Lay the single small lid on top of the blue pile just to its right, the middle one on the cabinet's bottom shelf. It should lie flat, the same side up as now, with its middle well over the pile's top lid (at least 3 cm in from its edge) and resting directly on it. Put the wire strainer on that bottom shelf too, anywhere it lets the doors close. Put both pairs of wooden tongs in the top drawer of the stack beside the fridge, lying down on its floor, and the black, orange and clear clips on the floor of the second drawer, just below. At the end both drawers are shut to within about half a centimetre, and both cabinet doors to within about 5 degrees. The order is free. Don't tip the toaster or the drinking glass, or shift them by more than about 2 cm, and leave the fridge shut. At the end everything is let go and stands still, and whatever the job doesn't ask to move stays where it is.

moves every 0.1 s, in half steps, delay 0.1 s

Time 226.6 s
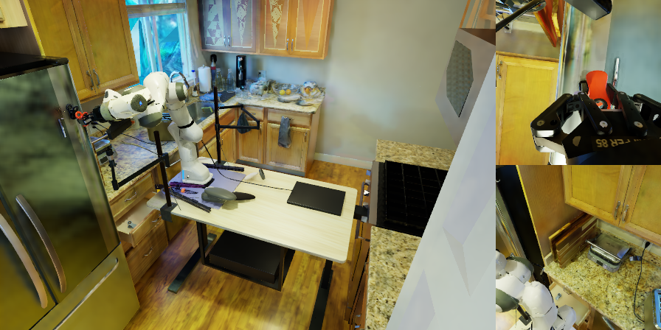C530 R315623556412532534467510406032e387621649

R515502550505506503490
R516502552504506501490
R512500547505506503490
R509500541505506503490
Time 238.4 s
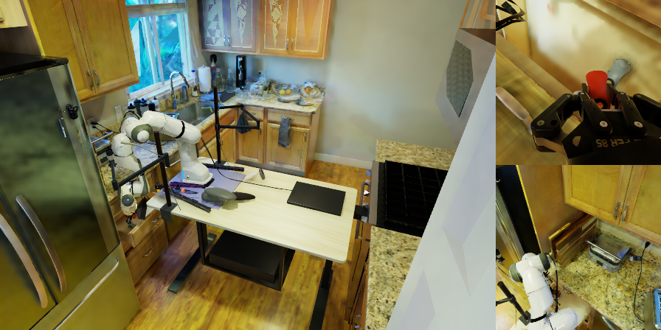C530 R300832641472579554497555417032e340669633

R520544541488514502490
R521542539486516501490
R516530534490514500490
R516524532490514500490
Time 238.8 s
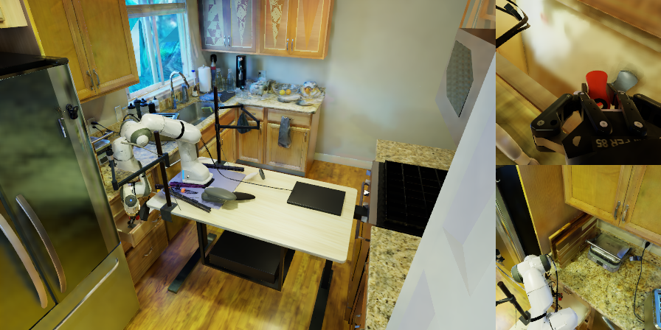C530 R303839646474581552493552415032e338674632

R513520526490512500490
R513518526490512500490
R513516526492512499490
R512516524492512499490
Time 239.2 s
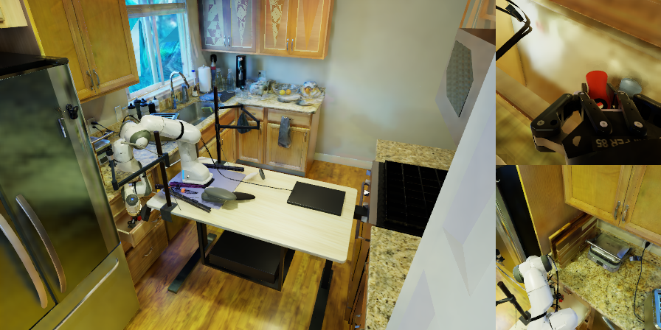C530 R304843648476584549490548413032e337676633

R510514523492510499490
R510514523492510499490
R510512523494510499490
R508508521496510499490
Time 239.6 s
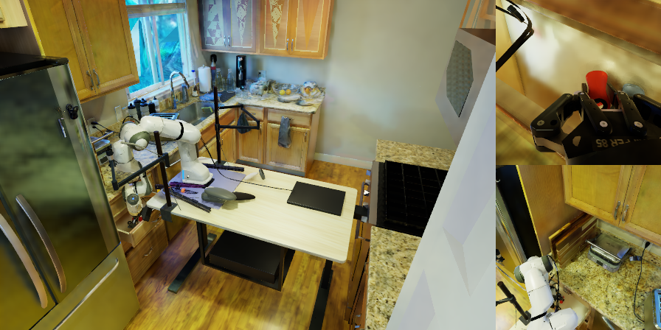C530 R305845649477585547488546412032e336678633

R505502517496508499490
R505498515496506501490
R504496513498506500490
R504496513498506500490
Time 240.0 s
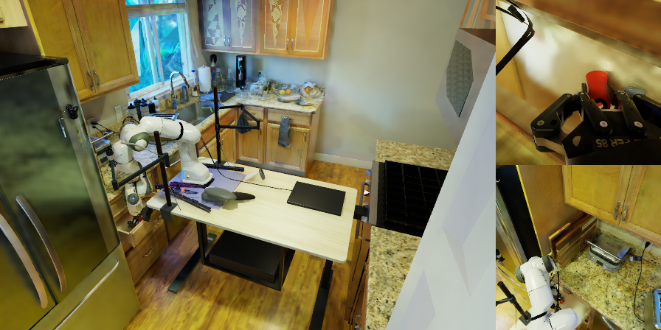C530 R306846650478586546488545411032e335679634

R504496513498506500490
R504496513498506500490
R506496511
R506496509
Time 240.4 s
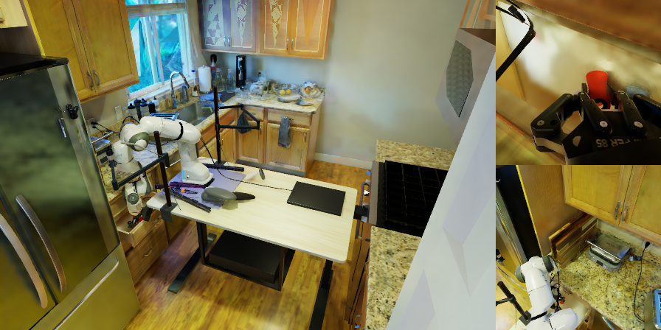C530 R306846651478586546486544411032e335679634

R505496505
R504494501
R502494498
R500494498
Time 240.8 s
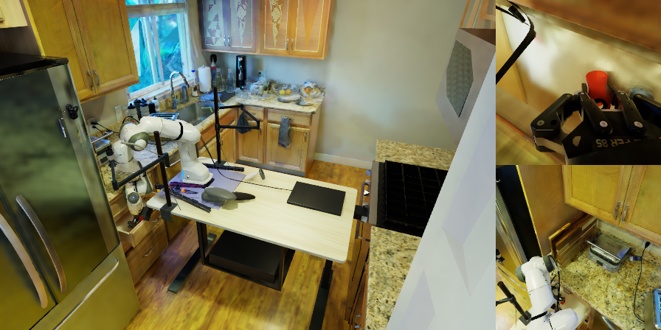C530 R306847652479586546485544411032e335679635

R499494496
R499494496
R499494496
R500494498
R500496498
hold
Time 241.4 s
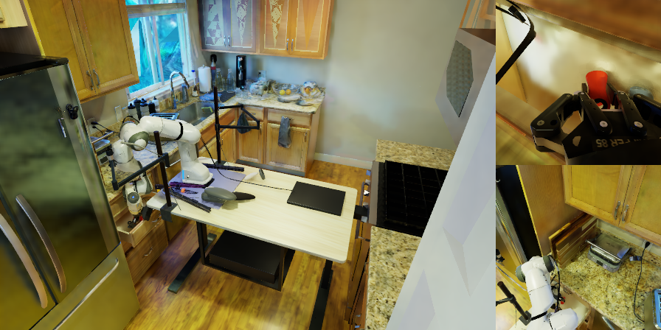C530 R306846652479586546485543411032e335679635

hold
hold
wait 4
R500500502502500500514
R500500502502500500512
